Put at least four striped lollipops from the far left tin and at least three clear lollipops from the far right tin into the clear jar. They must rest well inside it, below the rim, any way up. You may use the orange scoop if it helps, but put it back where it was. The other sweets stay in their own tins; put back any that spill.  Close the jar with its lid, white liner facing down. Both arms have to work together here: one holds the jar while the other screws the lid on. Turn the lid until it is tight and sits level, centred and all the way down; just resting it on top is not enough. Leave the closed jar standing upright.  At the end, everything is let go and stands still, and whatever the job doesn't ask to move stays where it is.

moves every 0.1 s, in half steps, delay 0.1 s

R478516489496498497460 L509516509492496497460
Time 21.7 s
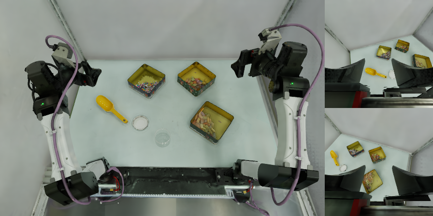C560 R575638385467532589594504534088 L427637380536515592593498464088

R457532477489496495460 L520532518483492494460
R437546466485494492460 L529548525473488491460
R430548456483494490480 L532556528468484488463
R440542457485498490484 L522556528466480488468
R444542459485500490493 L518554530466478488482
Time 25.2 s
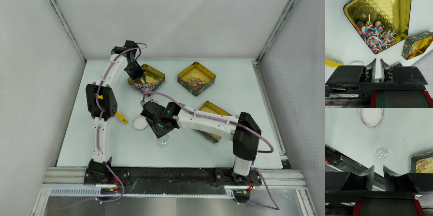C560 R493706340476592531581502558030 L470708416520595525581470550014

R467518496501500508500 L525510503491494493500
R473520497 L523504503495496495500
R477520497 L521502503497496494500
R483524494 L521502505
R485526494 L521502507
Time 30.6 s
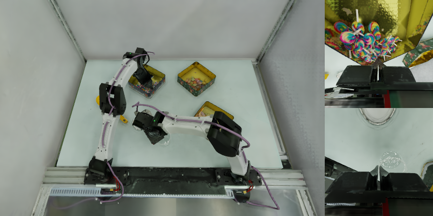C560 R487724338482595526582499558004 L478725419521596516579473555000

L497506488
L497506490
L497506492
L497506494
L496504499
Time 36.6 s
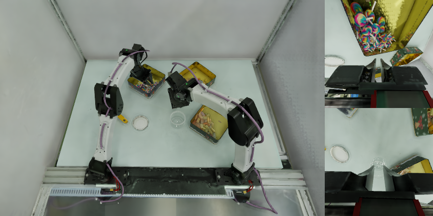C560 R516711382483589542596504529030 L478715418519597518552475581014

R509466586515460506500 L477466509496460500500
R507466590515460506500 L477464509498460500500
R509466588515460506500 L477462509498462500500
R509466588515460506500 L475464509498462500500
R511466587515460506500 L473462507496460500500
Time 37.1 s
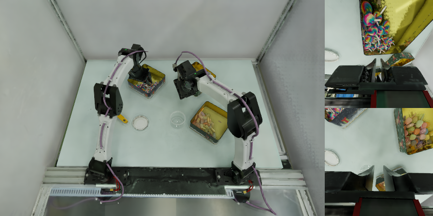C560 R523711397479588543592502540030 L476715419517597516538478590014

R511466587515460508500 L473462509498460500500
R511464587515460508500 L473460509498460500500
R513466585515460506500 L473464507496462500500
R512466583515460506500 L473464507496462500500
R514470577513460504500 L471466510496462500500
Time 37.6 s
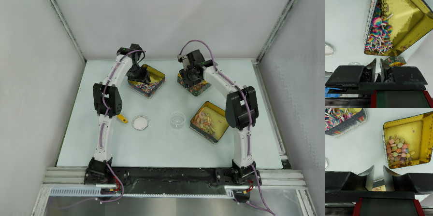C560 R531710414472584546586500552030 L475713419515598515520482596014

R515474573511460505500 L469476508496462500500
R515476569508462503500 L467482506494462501500
R503476540504468503500 L470484504496470502500
R498484529502472504500 L466488504494472503500
R494492517500474504500 L464492504494474503500
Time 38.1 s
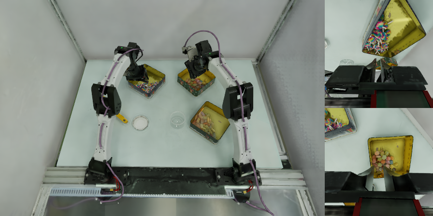C560 R539711431467582547579497562030 L472711421514598516501484599014

R493492525503474506500 L462494503494474503500
R490492519503478506500 L466494504496478502500
R492494513503480506500 L466500504496484502500
R491492507503484506500 L468504504497488504500
R485488506503484508500 L470508502497492504500
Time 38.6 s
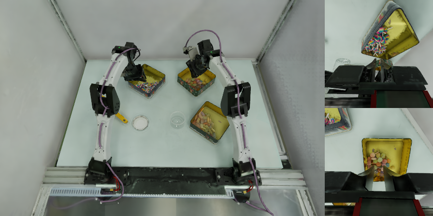C560 R540715435465582545575496566030 L469711423514598515493486599014

R481486508505486507500 L470510504497492504500
R481486510505486509500 L472512503497494504500
R483484510505488509500 L472514503497494504500
R484484514507488509500 L472514503499494504500
R482478514507488509500 L474508503499496504500
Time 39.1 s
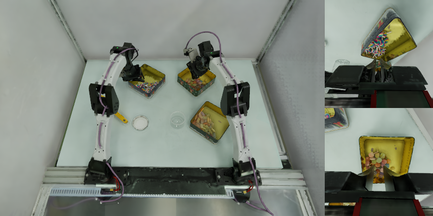C560 R541718435465583543574497567030 L466713423513598514491487599014

R477474513509488509500 L478504503
R475468511509486509500 L484494504
R475466509509486509500 L486492504
R477466509509486509500 L486492504
R475466509509488509500 L486492504
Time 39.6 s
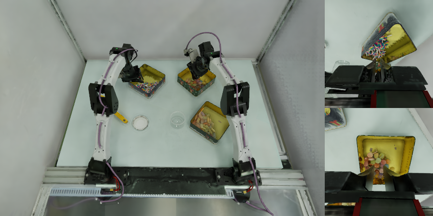C560 R542719436465583543574497567030 L465715423513598513490488599014

R479470507507490509500 L488492503
R484480502505492505500 L488492501
R490490499502496504500 L492494499
R494494499 L498498496
R498494500 L500498496
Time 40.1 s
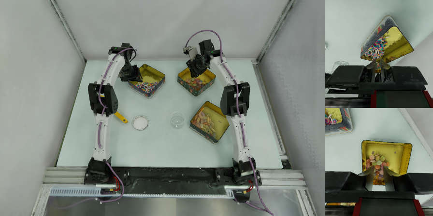C560 R539716437459580543571498570030 L463714424512598514489487599014

R502496500
R502496500
R502496500
R502496500
R502498498
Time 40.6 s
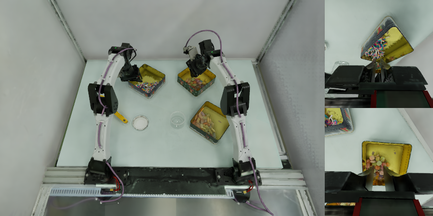C560 R539716438459580544571498571030 L463714424511598514489487599014

R502498498
R504498498
R504498498
R504498498
R502496498
R502494500
R500492500 L502496500
R502492500 L502494502
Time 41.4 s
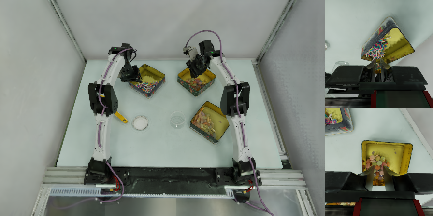C560 R539716437459580543571498571030 L463715423511599513489488599014

R502492500 L502494502
R502494500 L502494502
R500494500 L502494502
R500496500 L502494502
L502494502
L500494502
L500494502
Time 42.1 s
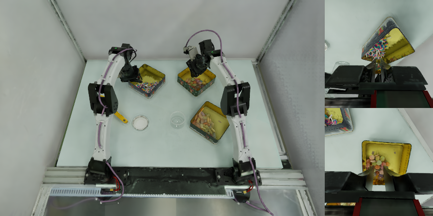C560 R539716437459580544571497570030 L463715423511599513489488599014

R502520502496500499500 L503506506
R504536501494500499500 L507516505500500500500
R504540501492500499500 L507520505
R502550502492500497500 L507526505496500500500
R502558502490500497500 L507532505
R502566502488500498500 L506538503494500501500
R502566502488500498500 L506538503494500501500
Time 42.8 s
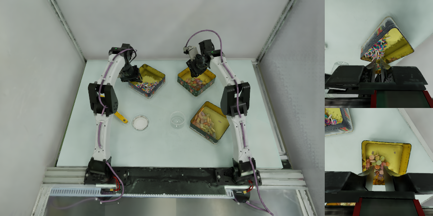C560 R539716437460580544571498570030 L463715424511598514489487599014

R500566502488500498500 L507542505492500501500
R502562500490500497500 L508546503492500501500
R502558502490500497500 L509548505492500501500
R502560502490500497500 L508546501490502501500
R500562500490500497500 L508542501492502501500
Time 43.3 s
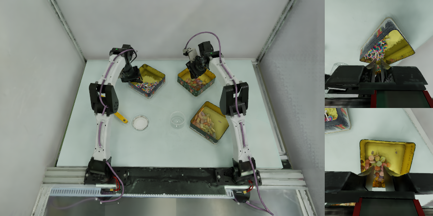C560 R539720438460581542571499570030 L463717425511599513489488599014

R502560500490500497500 L508540501492502501500
R502552500490500499500 L505534495492500501500
R500548500492500499500 L505530495492500501500
R500548500492500499500 L506530497492500501500
R500548500492500499500 L506530497492500501500
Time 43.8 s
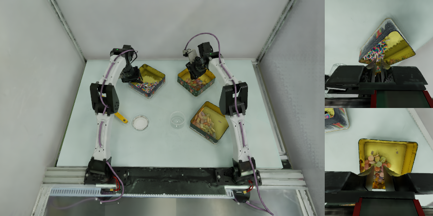C560 R539721438460582541571499570030 L463719425511599513489488599014

R500548500492500499500 L505528495494500501500
R500544500492500499500 L503520494
R500530500 L501506496
R500508502
R500490500
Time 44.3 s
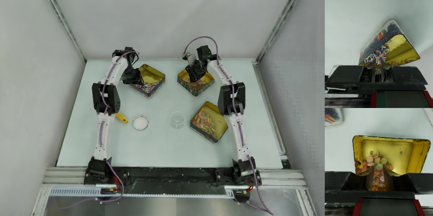C560 R540728438461584538571501570030 L464723425511599510490491599014

R500494498
R501498496
R501500496
R501498496 L498494502
L499492504
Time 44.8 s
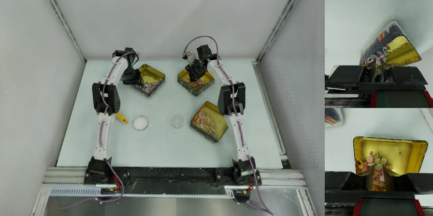C560 R540728438461584539571501570030 L464724424510599509490492599014

L499492504
L500488504
L500488504
L500490504
L500490504
L500490504
L500490502
L500490502
L500490502
L500490502
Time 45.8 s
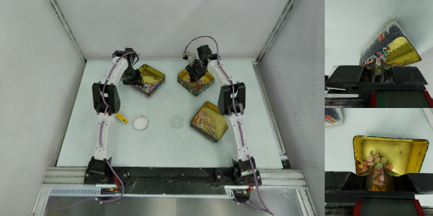C560 R540728437461584538571501570030 L464724424510599509490492599014

L500492502
L500496502
hold
hold
R500498500500500500470 L500498500500500500486
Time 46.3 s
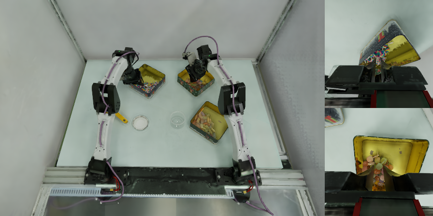C560 R540728437461584538571501570030 L464723425511599510489491599014

R500498500500500500470 L500498500500500500486
R500498500500500500480 L500498500500500500492
R500500500500500500480
R500502498500500500480
hold
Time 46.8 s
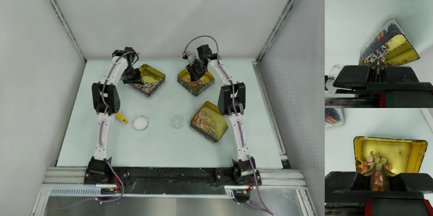C560 R540727438461584538571501570020 L464723425511599510489491599004

L500504498
L500504498
L500504498
L500504498
R500490498 L500494498500502500497
R500474500504500501490 L502484500502502500497
R500450502508500501490 L502470500506502499497
R500430500512500502490 L504462500508502499497
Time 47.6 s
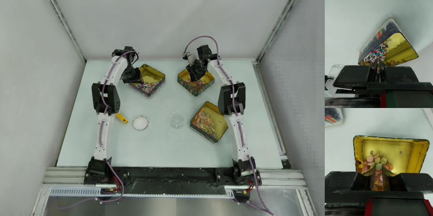C560 R540728437461584538571502570020 L464721426511599511489490599004

R500408502517500504490 L504450498510502499497
R500394502519500504490 L503440496512502499497
R499412508517500504490 L503458496508502499497
R499442506512500502490 L503480494
R500470504506500501490 L503504492
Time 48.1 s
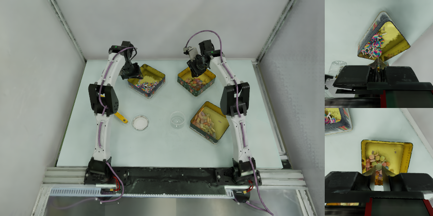C560 R540716437460581543571498570020 L464711426512597519489482598004

R500480504 L503518492494502501497
R500480502 L503518492494502501497
R500480504 L503518492
R500482502 L501516494
R500480502 L501516494
R500482502 L500512496
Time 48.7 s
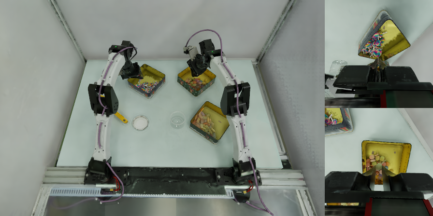C560 R540715437459580544571498570020 L465711426512598518489483598004

R500484502 L500512498
R500490502 L500508500
L500506502
L500506502
L500506502
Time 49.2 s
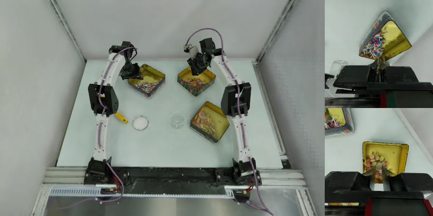C560 R539713437459579545571497570020 L465712425512598517490484598004

L500506502
L500506502
L500504502
L500504502
L500504502
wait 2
L500494502
R500504500 L500494502
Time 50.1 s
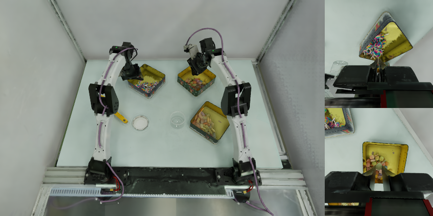C560 R539712438459579545571497570020 L465713425512598516490485598004

R500504500 L500494502
R500506500 L500494502
R500506500 L514472484
R502508500 L530450468502502502497
R502508500 L550448445503510506497
R502508500 L559446426505516507497
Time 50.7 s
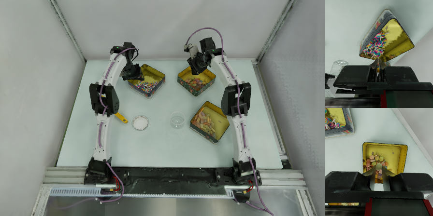C560 R539712438459579546571496570020 L467713424512598516492485599004

R502506500 L558448418505518509497
R500506498 L556452429511518511497
R500508498 L551462441513520510497
R502508498 L549478439514520512497
R502508498 L551484437512522513497
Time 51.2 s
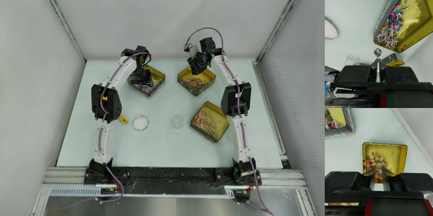C560 R539712438459579546571496570020 L482708407508599513509486599004

R502508498 L551482437512524513497
R500508498 L553476439514524512497
R502508498 L551476439514524512497
R502508498 L548478435514524512497
R500508498 L546480436514526512497
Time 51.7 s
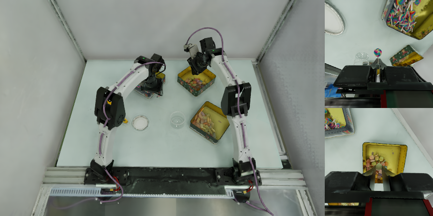C560 R539712438459579546571496570020 L495709393503599515527485595004

R500508498 L546482436512526513497
R500508498 L546482436512524515497
R500508498 L546482436512524515497
R500508498 L544486432510524515497
R500508498 L540488431508524515497
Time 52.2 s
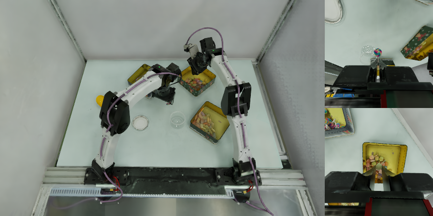C560 R539712438459579546571496570020 L507709381500598518544484588004

R500508498 L532490435506520515497
R500506498 L520506449504516518497
R500508498 L512522464500512518497
R500506498 L500542484496506519497
R500504498 L494560497495502521497
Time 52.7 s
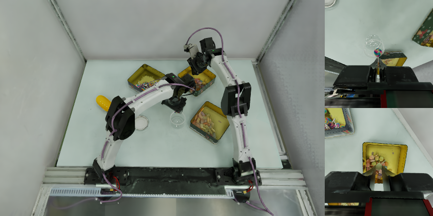C560 R539712438459579546571497570020 L517711369496598520558486580004

L486550504496498517497
L484542504496498515497
L487530506498498512497
L487530506498498512497
L489528505497498510497
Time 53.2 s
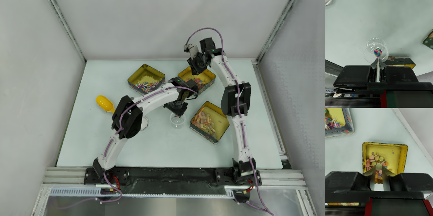C560 R539712438459579545571497570020 L517719369489598516559493580004

L486526504497498510497
L486518504499498510497
L488516503499498508497
L488518503499498510497
L486520504497498510497
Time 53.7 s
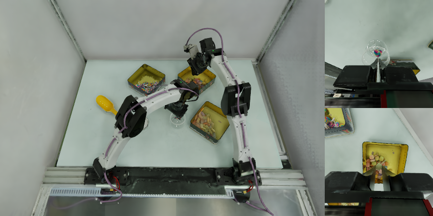C560 R540713438459579545571497570020 L517724369486598514559497581004

L486520504497498510497
L484514504499498508497
L484508502499498508497
L486502502501498506497
L486502502501498506497
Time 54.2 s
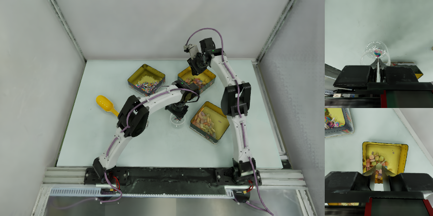C560 R540713438459579545571497570020 L517727369485598512559499581004

L486502502501498506497
L486502502501498506497
L486502502501498506497
L488502500
L490502499
L494502499
L496502499
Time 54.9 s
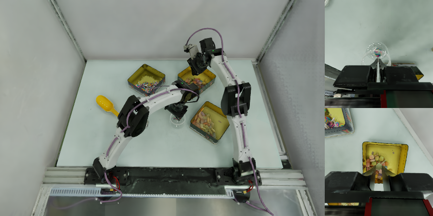C560 R540713438459579545571497570020 L516727369482598513559500581004

hold
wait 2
L498502500498500500514
L498502500498500500510
L498502500498500500508
hold
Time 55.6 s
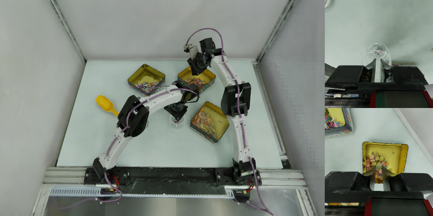C560 R540713438459579545571497570020 L515727369482598513559500581014

hold
hold
L502470500505500493500
L502440500511500489500
L502440500509500489500
R493480479 L502404504516500480500
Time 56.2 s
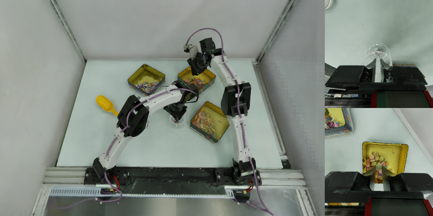C560 R540713438459579545571497570020 L514727369481597512559501581013

R485460458 L503374510521498473500
R475454433498502500490 L483380526519494471500
R463420428506502501490 L467396544514490470500
R449402430513502504490 L454426554508488471500
R444408437515502504490 L447458561503488473500
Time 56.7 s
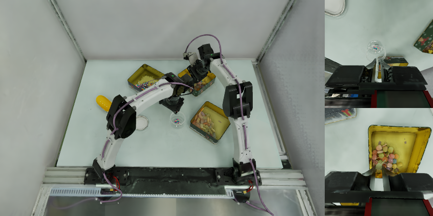C560 R539717425463586536572503569020 L510711373491598519554489583013

R448430436511504505490 L453472560501490474500
R456452435504506503490 L459472562502492471500
R459464431502508504490 L460468566504494471500
R459462431502508504490 L460464566504494471500
R457456429504508503490 L460462568506494471500
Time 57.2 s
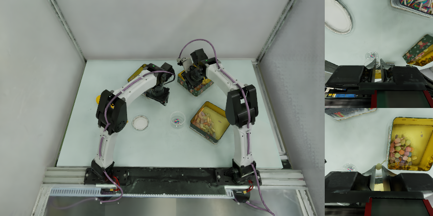C560 R531713409464588532573504568020 L496711385497599514541489590013

R453450431505508505490 L460464568506494471500
R453452431505508505490 L463464571506494471500
R455458429503508506490 L463466575506494471500
R457464427500508504490 L471468574507494473500
R458466425500508504490 L476478564505496475500
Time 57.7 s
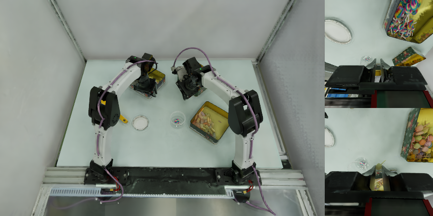C560 R525712392467590528575507566020 L483709397507599513529486595013

R458466425500510504490 L482486553503498479500
R460470420499510504490 L482484547501498480500
R459472418499510504490 L480480551501498480500
R464474424496510502490 L478478549504498481500
R472492435494508501490 L469482554501496480500
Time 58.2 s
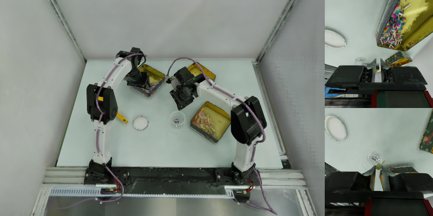C560 R516711374468592523577510563020 L474709409515598512520485597013

R478506450492508497490 L463482557501494480500
R490528467489508493490 L467490561501494478500
R494538483489506491490 L475500556499494480500
R497534490491504491490 L494498533500500484500
R499544494491502489490 L511500523502504486500
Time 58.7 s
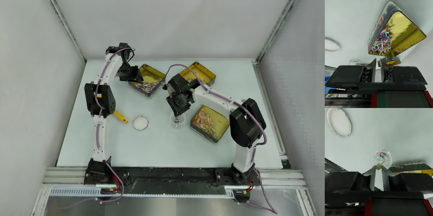C560 R514716368472594518579512560020 L464711420522597512510486599013

R500540496493500491490 L518496516502506488500
R498534496493500493490 L519494520506504487500
R496526497495500495490 L517492522507504489500
R494522499495500495490 L518496516507504491500
R494518499 L518496516509504491500
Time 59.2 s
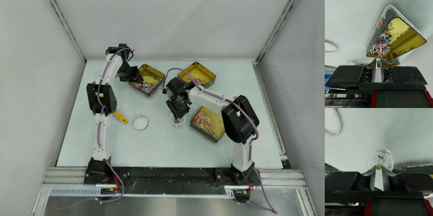C560 R515722368476596513580512559020 L465714421524597509510488599013

R492516501498498496490 L518496516509504493500
R492516501498498496490 L520498516509504493500
R490516503 L522500515509504493500
R490514503498498496490 L524504515507504493500
R489506505 L524504513507504493500
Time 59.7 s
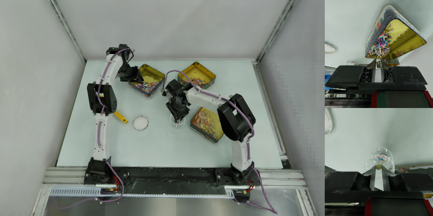C560 R515727367479597510580511558020 L465715422524596510510487599013

R487498506 L522500513507504493500
R487492508 L520496514507504493500
R485486508 L520496512507504493500
R485486508 L520494512507504493500
R485486508 L520492512507504493500
